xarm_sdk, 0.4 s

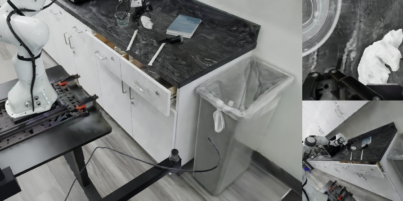R 763 298 30, 29 9 -95, 96 4 29, 87. Camera -127 -1060 762, 43 63 -65, 82 -57 0
arm.set_servo_cartesian([762.6, 297.9, 29.8, 163.1, -4.1, 93.5])
arm.set_gripper_position(844)

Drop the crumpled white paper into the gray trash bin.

arm.set_servo_cartesian([774.7, 295.5, 27.4, 162.2, -6.3, 91.2])
arm.set_gripper_position(432)
